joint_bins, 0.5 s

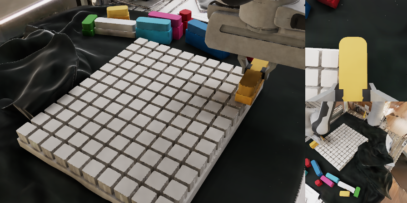R joints -9 37 -12 -111 13 146 14, 576 -221 77, 0 0 -100, 3 -100 0, 19. Camera 73 -330 425, 62 44 -65, 53 -84 -6

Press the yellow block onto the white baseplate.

129 127 128 126 129 129 129 0
